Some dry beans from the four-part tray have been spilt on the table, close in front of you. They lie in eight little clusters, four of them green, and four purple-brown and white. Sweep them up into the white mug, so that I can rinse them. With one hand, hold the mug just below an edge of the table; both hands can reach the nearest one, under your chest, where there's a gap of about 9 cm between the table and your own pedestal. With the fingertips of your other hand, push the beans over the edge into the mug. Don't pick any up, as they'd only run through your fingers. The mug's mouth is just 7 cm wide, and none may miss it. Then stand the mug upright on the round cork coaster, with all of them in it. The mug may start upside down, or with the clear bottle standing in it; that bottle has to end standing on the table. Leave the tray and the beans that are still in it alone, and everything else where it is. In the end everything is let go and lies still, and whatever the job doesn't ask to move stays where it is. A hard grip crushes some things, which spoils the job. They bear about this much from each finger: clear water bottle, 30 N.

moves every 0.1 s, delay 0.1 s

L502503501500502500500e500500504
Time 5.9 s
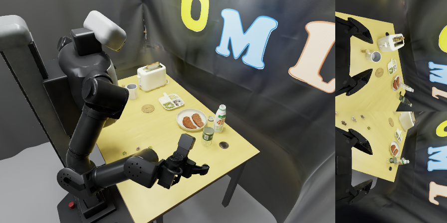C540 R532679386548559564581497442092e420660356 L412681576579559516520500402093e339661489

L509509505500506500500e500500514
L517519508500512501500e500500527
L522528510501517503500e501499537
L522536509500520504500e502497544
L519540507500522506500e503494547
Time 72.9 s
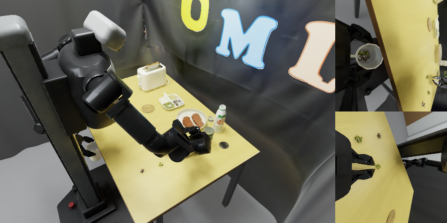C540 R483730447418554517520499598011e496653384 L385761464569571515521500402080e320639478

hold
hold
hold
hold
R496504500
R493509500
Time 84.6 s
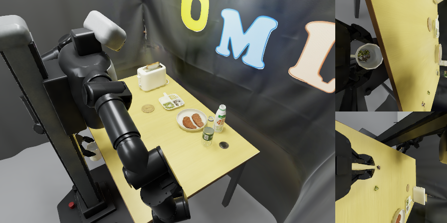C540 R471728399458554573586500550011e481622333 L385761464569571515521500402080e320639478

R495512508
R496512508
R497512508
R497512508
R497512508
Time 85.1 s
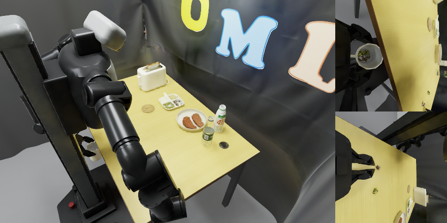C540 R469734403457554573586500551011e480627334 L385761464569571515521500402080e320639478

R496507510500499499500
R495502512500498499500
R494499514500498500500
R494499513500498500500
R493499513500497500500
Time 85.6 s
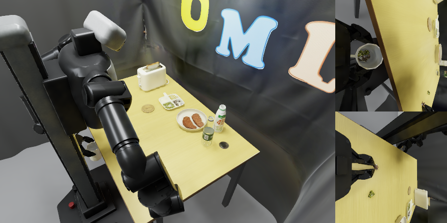C540 R465736408456554571585500553011e479629335 L385761464569571515521500402080e320639478

R493499513
R493499514500498499500
R493499514501497499500
R497499509
R496500509500498500500
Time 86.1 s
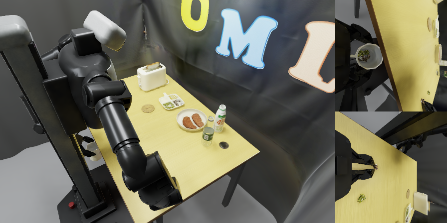C540 R462736414453554570583499556011e479630335 L385761464569571515521500402080e320639478

R493500510500497500500
R491499514500497500500
R492499514500497500500
R491499514501496500500
R491499513501496500500
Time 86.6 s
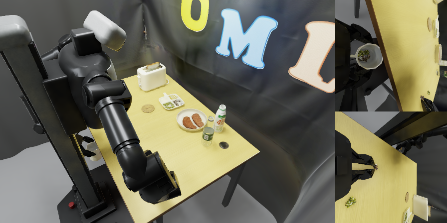C540 R458736420449555567579500561011e480631336 L385761464569571515521500402080e320639478

R492499513500497500500
R492499513500497500500
R494499509
R493500508500497500500
R491501509500496500500
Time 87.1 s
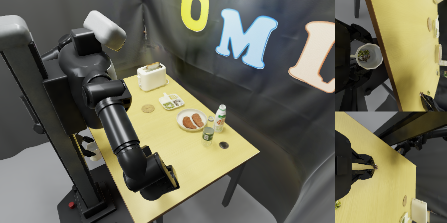C540 R454736424446555564576500565011e479633337 L385761464569571515521500402080e320639478

R489499513501497500500
R490499512500497500500
R489499512500496500500
R490499513501496500500
R489499512501497500500
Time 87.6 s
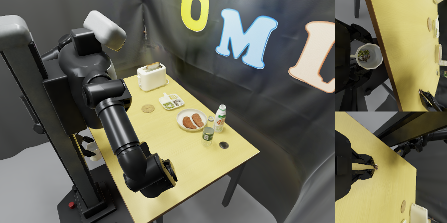C540 R449736430442555561572499569011e479636339 L385761464569571515521500402080e320639478

R490500512500497500500
R493499508
R493499508500498500500
R491500508500497500500
R488499511501496501500
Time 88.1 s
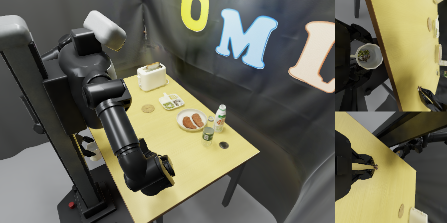C540 R445736434440555558569500572011e479639340 L385761464569571515521500402080e320639478

R489500511500496500500
R489500511500496500500
R488499511500496500500
R488499511500497500500
R488499511501497500500
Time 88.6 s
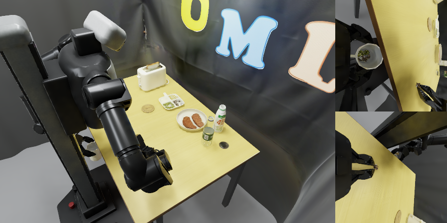C540 R439736440436555554564500577011e478643343 L385761464569571515521500402080e320639478

R493499507
R493500506500498500500
R490500507499497500500
R486499510500496500500
R487499510501496500500
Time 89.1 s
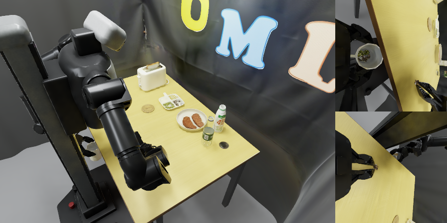C540 R434736443433555551560500580011e477646345 L385761464569571515521500402080e320639478

R488499510500496500500
R488500510500497500500
R488499511501497500500
R487499509500496500500
R492499506
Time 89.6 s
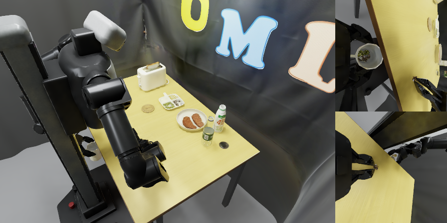C540 R428736448430555546555500583011e476650348 L385761464569571515521500402080e320639478

R492499506500498500500
R490500506500497500500
R486499509501496501500
R487500509500497500500
R488501508500497500500
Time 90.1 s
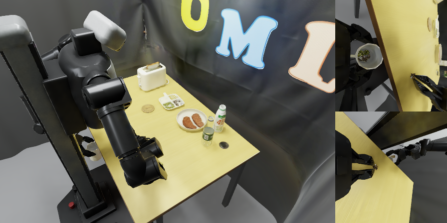C540 R423736451428555543551500586011e475653352 L385761464569571515521500402080e320639478

R487499508500496500500
R487500508500496500500
R487499508500497500500
R492500505
R491499505500498500500
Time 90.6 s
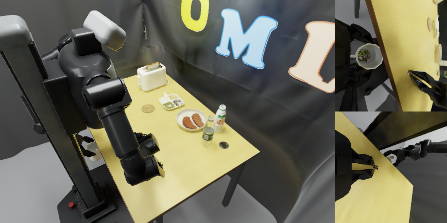C540 R417736455426554539547500588011e474657356 L385761464569571515521500402080e320639478

R489500506500496500500
R485499507501496500500
R487501507500497500500
R487501506500497500500
R487500507500496500500
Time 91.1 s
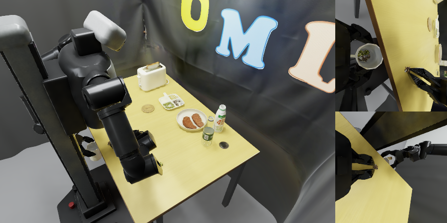C540 R411735458424554535542499591011e472660359 L385761464569571515521500402080e320639478

R487501506499496500500
R487501507500497500500
R492501504
R491501502500498500500
R489501503499497500500
